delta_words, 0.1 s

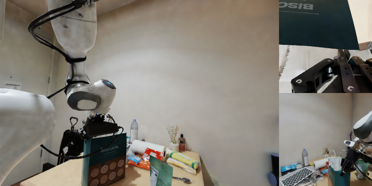R -266 209 606, -40 82 41, -72 0 -69, 6. Camera 450, 0 -8 100, 100 -3 0

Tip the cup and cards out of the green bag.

R close 5
